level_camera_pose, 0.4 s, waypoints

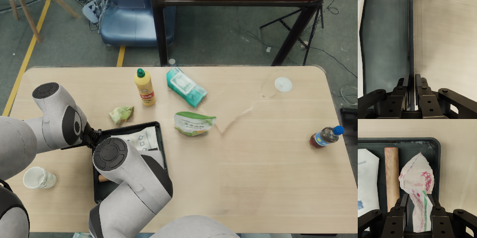R -133 755 102, 2 100 -1, 19 -1 -98, 19. L -352 851 246, 3 98 -17, -98 0 -19, 6. Camera 893, -2 93 38, 100 2 0
R467689276502600499519499402019 L412713312503598483402500481006

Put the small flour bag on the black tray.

R467689275500600499519499402055 L412712311503598483402500481028
